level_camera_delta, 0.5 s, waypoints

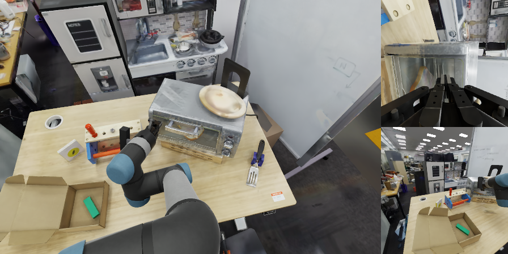R -127 689 462, 26 45 86, 13 -89 43, 1. Camera 914, 0 84 55, 100 0 0

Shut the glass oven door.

R504492506501500500501
